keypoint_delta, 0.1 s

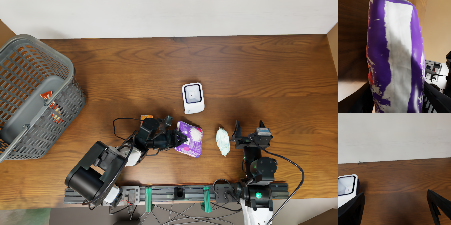R 285 753 210, 4 9 100, 100 -1 -4, 81. L 53 876 171, 89 44 10, 43 -90 5, 51. Camera 944, 0 95 32, 100 0 0

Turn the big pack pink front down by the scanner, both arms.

R500506501505502500496500499 L502504495498503491503493492
